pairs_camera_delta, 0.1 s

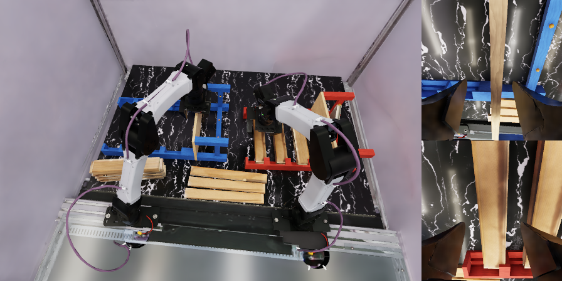R 209 -36 984, 2 14 99, 100 4 -3, 80. L -62 -97 955, -2 29 96, 100 8 0, 63. Camera 899, -1 -51 -86

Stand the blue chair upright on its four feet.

R: grip=+1 | L: position x=+7 y=+4 z=+21 rotation rx=+3.3 ry=+2.6 rz=-1.6 grip=-1
